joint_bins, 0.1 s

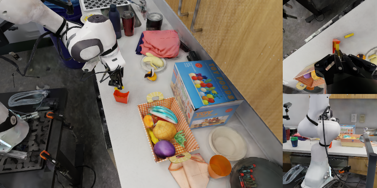R joints 13 7 1 -138 -12 150 47, 510 128 118, 13 -5 -99, 38 93 1, 12. Camera 539 -469 800, 8 62 -78, 99 -12 0

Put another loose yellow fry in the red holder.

128 132 128 128 126 132 129 0
